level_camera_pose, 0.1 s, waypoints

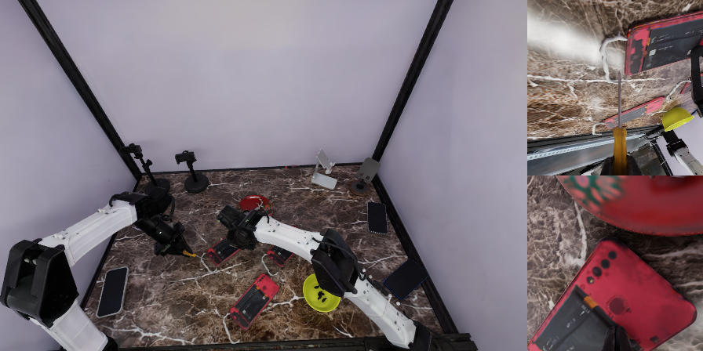R -121 805 414, -26 92 29, 93 32 -19, 0. L -266 705 327, 55 80 -22, 72 -33 61, 12. Camera 826, -2 73 68, 100 3 0
R470701354474592529593532481000 L434676332555580478572467561012

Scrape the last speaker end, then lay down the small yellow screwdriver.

R472708352479594525595526480000 L433673329553582477574469560000
